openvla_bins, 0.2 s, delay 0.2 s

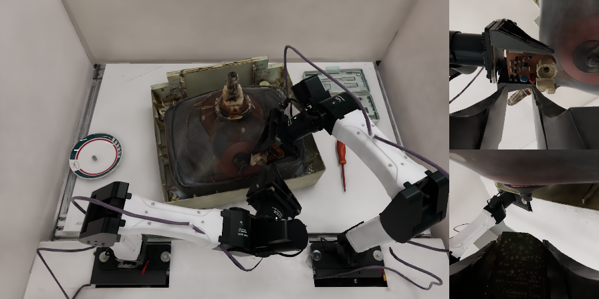R 99 12 818, -68 38 63, 72 51 47, 52. L 111 56 755, 36 -62 69, -62 39 68, 31. Camera 964, -1 -48 -87

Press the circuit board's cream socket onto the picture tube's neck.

128 119 120 149 115 122 29 122 119 123 108 144 124 74
